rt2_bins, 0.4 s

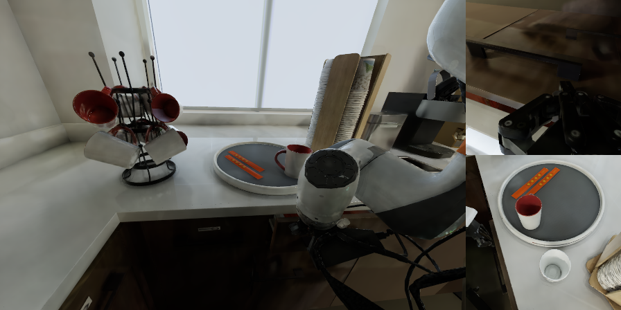R 403 91 -74, 15 -47 -87, 45 81 -36, 0. Camera 268 490 336, 74 -52 -42, -56 -83 3

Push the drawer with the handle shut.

0 134 125 128 128 128 128 255
